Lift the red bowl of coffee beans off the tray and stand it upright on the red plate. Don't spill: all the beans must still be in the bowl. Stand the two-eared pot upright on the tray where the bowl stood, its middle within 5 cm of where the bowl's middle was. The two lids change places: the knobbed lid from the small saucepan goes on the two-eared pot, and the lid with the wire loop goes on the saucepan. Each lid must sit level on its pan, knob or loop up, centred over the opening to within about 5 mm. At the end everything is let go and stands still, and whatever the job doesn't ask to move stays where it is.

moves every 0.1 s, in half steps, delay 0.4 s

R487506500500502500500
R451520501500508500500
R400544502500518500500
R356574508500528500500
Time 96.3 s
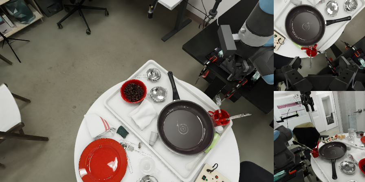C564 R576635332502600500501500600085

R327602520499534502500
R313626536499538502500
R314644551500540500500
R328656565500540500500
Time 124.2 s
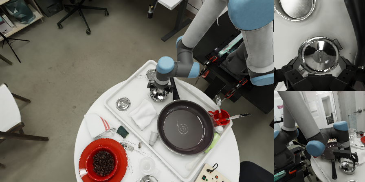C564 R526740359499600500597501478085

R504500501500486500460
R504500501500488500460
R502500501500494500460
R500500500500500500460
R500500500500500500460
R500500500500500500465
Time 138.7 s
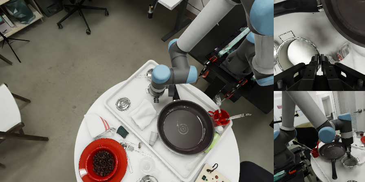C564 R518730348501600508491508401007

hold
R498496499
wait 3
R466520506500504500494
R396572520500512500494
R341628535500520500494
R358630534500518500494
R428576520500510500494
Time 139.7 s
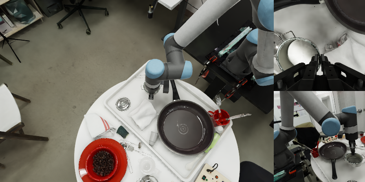C564 R512724350502600508489508401007

R484524505
R502504501
hold
hold
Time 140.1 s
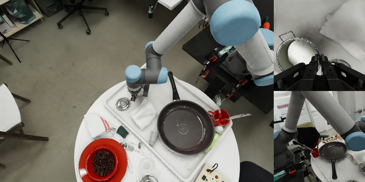C564 R489742354502600508479508403007

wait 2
R502504501
R502506501
R502508501
R502508501
R500506500
R500506500
R500506500
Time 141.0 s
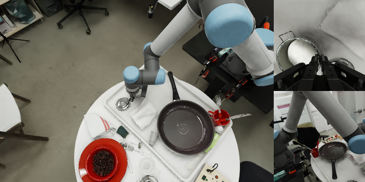C564 R488744355502600508479508403007

R500508500
R500506500
R500504500
hold
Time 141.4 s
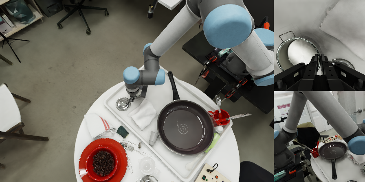C564 R488745355502600508479508403007

hold
hold
hold
R500500500500500500540
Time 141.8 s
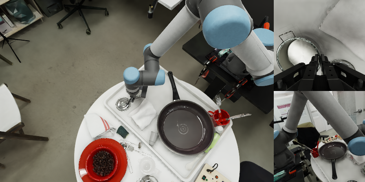C564 R488746355502600508479508403007

R500500500500500500540
R500496500500500500540
R500490500500500500540
R499466497500500500530
R499444496500500500518
R474422483496500501506
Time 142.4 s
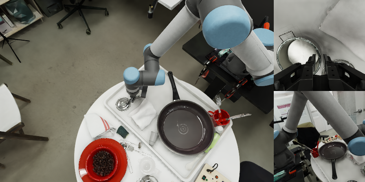C564 R488746355502600508479508403024

R452416473493500502500
R457442477495500503500
R483472488
R501494496
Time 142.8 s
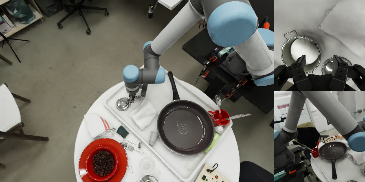C564 R488740354502600508479508403060

R501494498
R501494498
R501496498
hold
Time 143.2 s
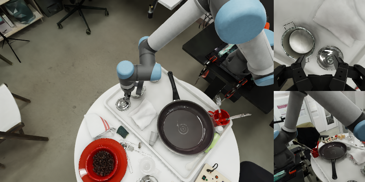C564 R482732351501600505478506403060

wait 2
R476530490496500499500
R434592469491500501500
R420620461489500501500
R452584473493500502500
R488528492
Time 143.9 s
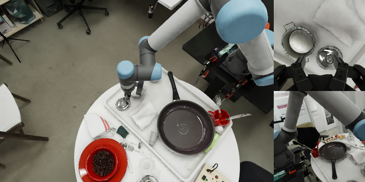C564 R482732351501600505479505402060

R502504501
hold
hold
hold
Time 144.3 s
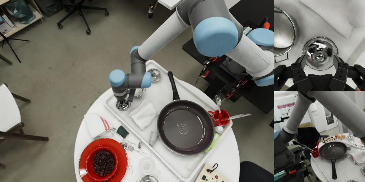C564 R471746346500600500479501402060

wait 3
R499502497500500500460
R497502495500500500460
R497502497500500500460
R499502497501500498460
R501502498501500498470
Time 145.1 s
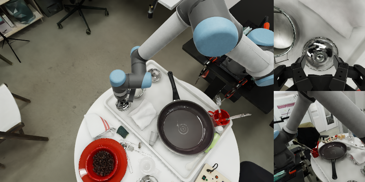C564 R471747346500600500479500402060

R501500498500500500480
R502502501500500500484
R503502499500500500484
R503502499501500498484
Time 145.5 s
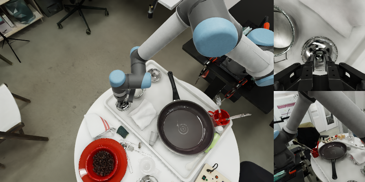C564 R471747346500600500479500402018

hold
R502496501
R502490501
R500476500
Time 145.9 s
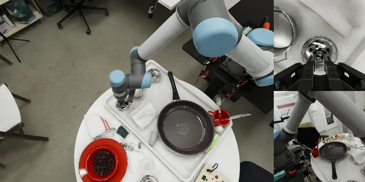C564 R471747345500600500479500402016

R500464500
R500436500
R500414500
R498432499
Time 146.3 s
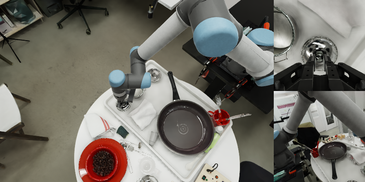C564 R471746345501600500479501402016

R498468499
R498494499
R498494499
R498494499
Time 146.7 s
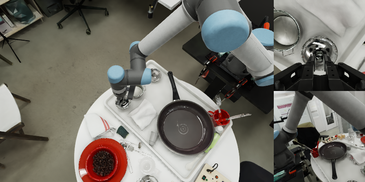C564 R471736345501600500479501402016

R498494499
R498496499
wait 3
R518498523
R561496571
R600494610
R595494600
R552496553
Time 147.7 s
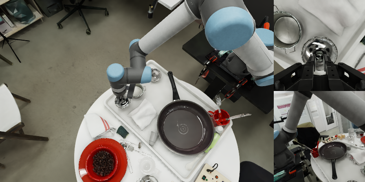C564 R471733346501600501479501402016

R514498515
hold
hold
hold
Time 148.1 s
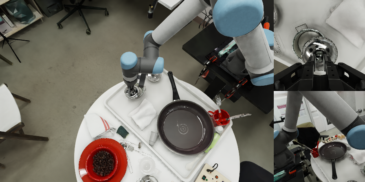C564 R486733361501600501479501402016

R504504506
R508508509
R509508511
R509508510
R509510510
R508508509
R508508509
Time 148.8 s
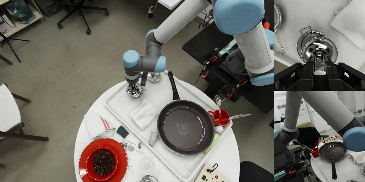C564 R488733363501600501479501402016

R508508507
R508508507
R506508506
R506508506
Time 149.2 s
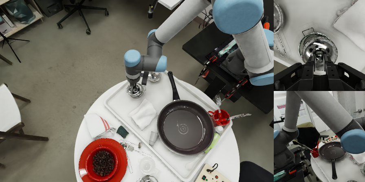C564 R489734364501600501479501402016

R507508504
R507508504
R505508504
R503508503
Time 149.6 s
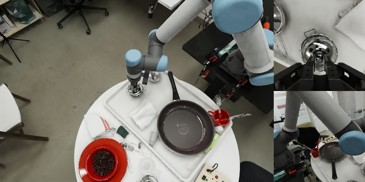C564 R490735365501600501479501402016

R504510501
R504512501
R504514501
R504514501
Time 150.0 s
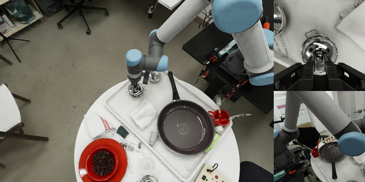C564 R490735366500600501479501402016

R504512501
R504512501
R504512501
R504512501
R504510501
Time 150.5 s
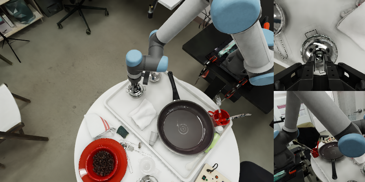C564 R490736366500600501479501402016

R504508501
R504508501
R502506501
hold
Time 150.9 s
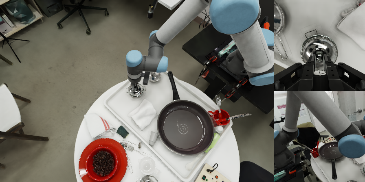C564 R490737366500600501479501402016

hold
hold
R500500500500500500540
R500498500500500500540
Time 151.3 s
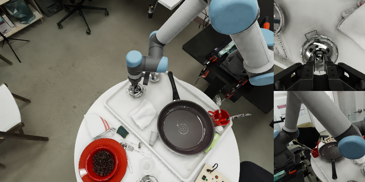C564 R491738366501600501479501402016

R500494500500500500540
R500490500500500500540
R500474500500500500540
R500458500499500502535
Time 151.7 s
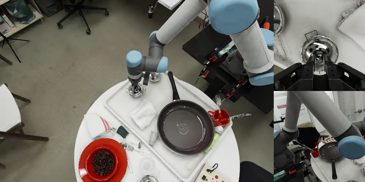C564 R491738366501600501479501402021

R498422499499500502523
R498396499499500502511
R498374499
R498370499
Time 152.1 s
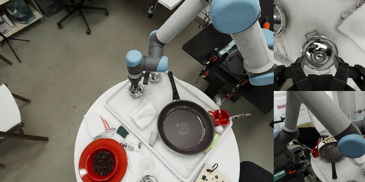C564 R491736366501600501479501402068

R496414499
R496460499
R498494499
R499494497
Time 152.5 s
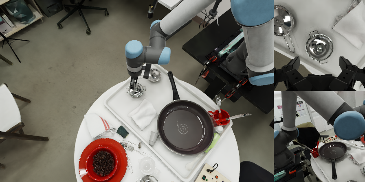C564 R491718366501600500479501402085

R499494497
R499496497
hold
hold
hold
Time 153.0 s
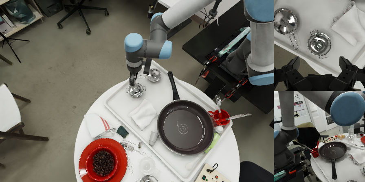C564 R491711366500600500479500402085

hold
hold
hold
hold
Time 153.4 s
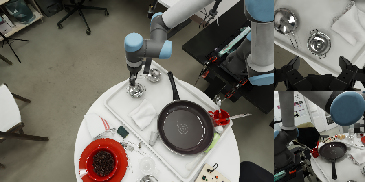C564 R491710366500600500479500402085

hold
hold
hold
hold
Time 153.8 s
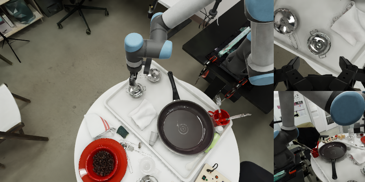C564 R491710366500600500479500402085

hold
hold
hold
hold
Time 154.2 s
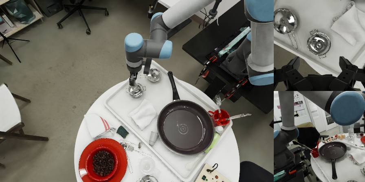C564 R491710366500600500479500402085

done
